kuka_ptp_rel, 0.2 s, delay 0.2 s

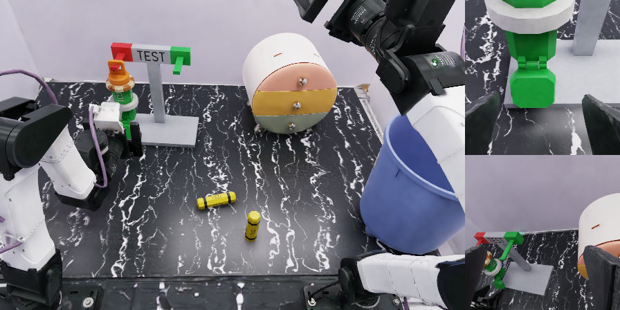R joints 15 61 80 -14 0 25, 336 -195 472, 96 26 8, 26 -87 -41, 88. L joints -15 107 23 81 -12 0, 413 227 85, 100 -6 -4, -6 -100 0, 76. Camera -254 -10 708, 69 -6 -72, -2 -100 6

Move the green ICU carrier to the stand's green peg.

L: PTP_REL {A1 0.14, A2 0.07, A3 -0.06, A4 0.02, A5 0.38, A6 -0.11}
L: GRIP(76.5)
